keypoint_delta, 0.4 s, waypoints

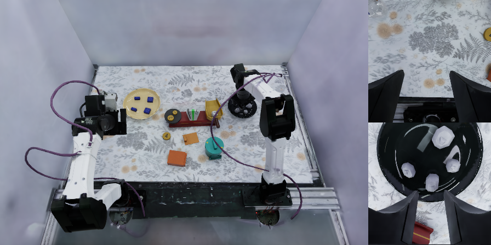R 263 911 618, 30 93 22, 57 1 -82, 38. L -295 775 416, 0 82 57, 100 0 0, 68. Camera 968, -2 87 50, 100 2 0

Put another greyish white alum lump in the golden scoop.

R502529500504499496499499503 L500500500505500500496500500
